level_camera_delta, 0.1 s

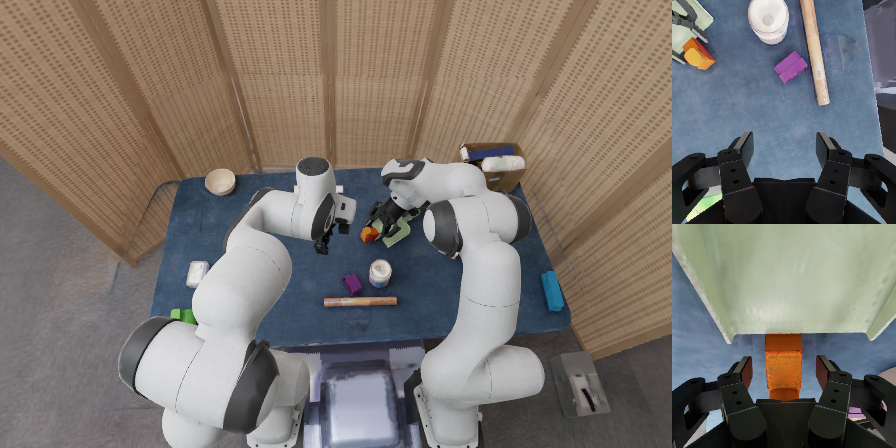R 113 1182 683, -56 76 -32, 49 0 -87, 58. L -47 942 512, 5 100 -3, -19 -2 -98, 56. Camera 1211, -2 86 52, 100 2 0

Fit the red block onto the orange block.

R500500500500500500496 L500500500500500500499
